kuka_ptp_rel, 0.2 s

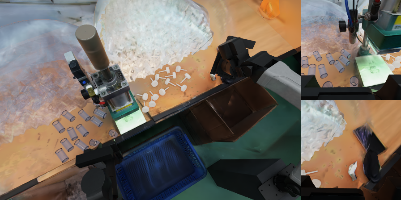R joints 4 123 110 -47 29 41, 511 -322 112, 48 -44 -75, -70 -72 -3, 51. L joints -7 93 53 17 5 2, 462 238 121, 90 -20 -39, -21 -98 1, 47. Camera 336 126 716, 32 -18 -93, -48 -88 0

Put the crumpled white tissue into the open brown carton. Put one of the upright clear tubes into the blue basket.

R: PTP_REL {A1 -0.06, A2 2.33, A3 3.38, A4 -2.15, A5 0.47, A6 1.41}
R: GRIP(51.8)
L: PTP_REL {A1 -0.13, A2 1.23, A3 -0.18, A4 2.03, A5 0.33, A6 0.13}
L: GRIP(47.6)
